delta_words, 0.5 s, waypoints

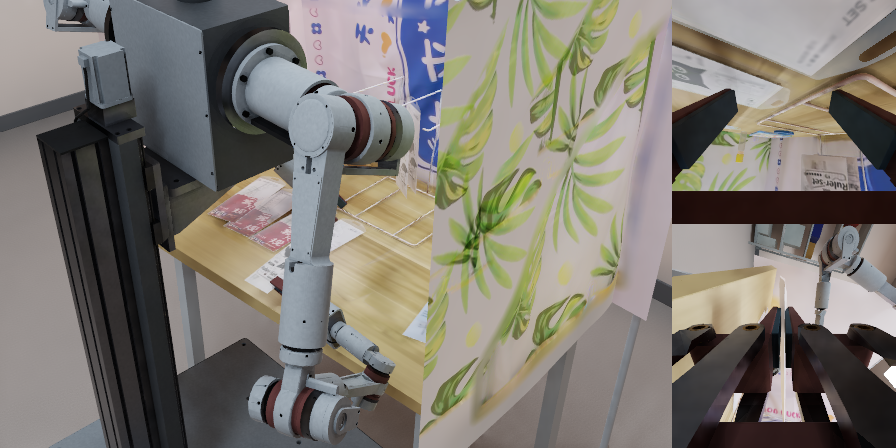R -115 1033 1345, -62 5 78, -22 -97 -12, 3. L 10 1088 1695, 71 66 -25, 26 9 96, 78. Camera 1104, 0 55 84, 100 0 0

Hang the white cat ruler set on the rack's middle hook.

R right 79 up 49 away 93 tipaway 16 cw 6 tipright 30 close 3 L right 0 tipleft 1
